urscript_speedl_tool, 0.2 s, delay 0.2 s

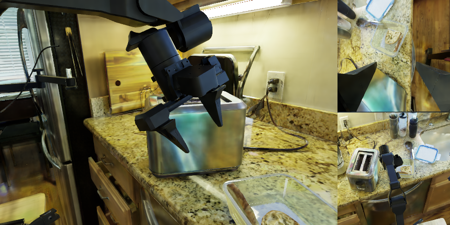R 56 154 357, 45 89 -13, -76 30 -57, 86. Camera 333, -1 30 95, 100 3 0

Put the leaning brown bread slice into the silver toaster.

speedl(in_tool([0.026, -0.002, 0.078, -0.16, 0.18, 0.56]), a=5)
rq_move(0)
